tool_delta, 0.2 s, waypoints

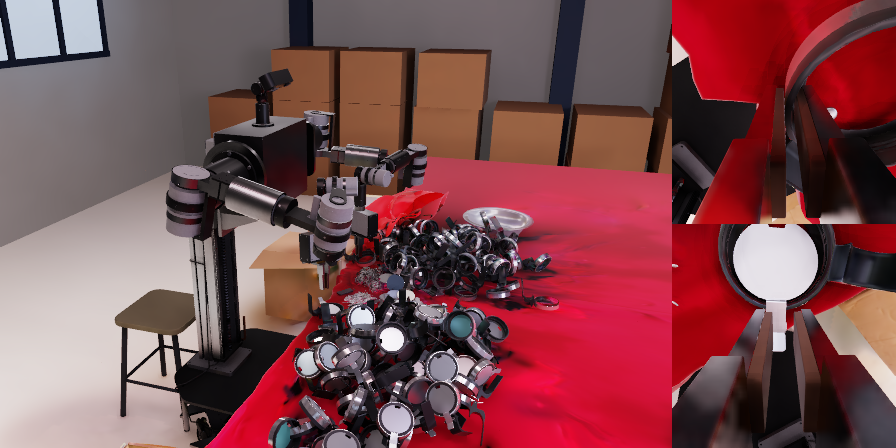R -35 773 1593, 3 99 -17, -75 -9 -66, 9. L 82 824 1956, -1 100 0, 64 0 -76, 4. Camera 856, 0 34 94, 100 0 0

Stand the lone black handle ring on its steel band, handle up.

R500500501501500499501 L506500508500500500499
